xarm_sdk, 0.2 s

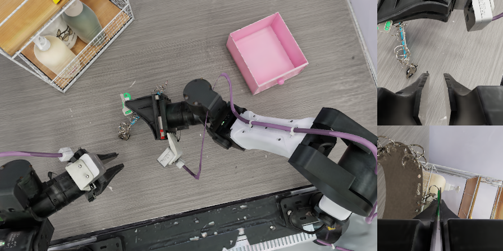R 326 103 139, 10 97 -20, -10 21 97, 4. L 209 158 145, 38 -83 -42, -91 -42 1, 20. Camera 141 5 764, 18 -4 -98, -22 -98 0
right.set_servo_cartesian([326.3, 102.8, 138.6, 101.8, 7.1, 175.5])
right.set_gripper_position(41)
left.set_servo_cartesian([208.5, 158.2, 145.4, 178.0, -65.5, -63.4])
left.set_gripper_position(196)

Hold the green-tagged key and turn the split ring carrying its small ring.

right.set_servo_cartesian([293.5, 98.2, 122.1, 102.9, 5.1, 175.2])
right.set_gripper_position(0)
left.set_servo_cartesian([205.2, 149.9, 151.7, 177.7, -68.2, -69.7])
left.set_gripper_position(202)
